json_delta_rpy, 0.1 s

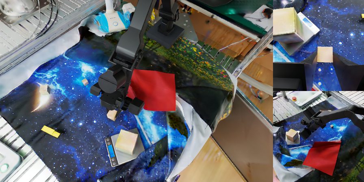R 505 99 62, 51 10 -86, 19 -98 0, 25. Camera 654 298 653, -40 -28 -87, -61 79 3

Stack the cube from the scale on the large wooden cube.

{"arm": {"position": {"x": -0.1, "y": 0.0, "z": 3.2}, "grip": 0.20}}
